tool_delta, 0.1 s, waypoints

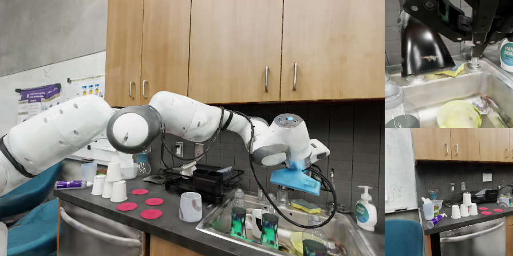R 428 208 697, 48 71 51, 70 5 -71, 0. Camera 499, 0 0 100, 100 -4 0

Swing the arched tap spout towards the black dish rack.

R497478510501516500501
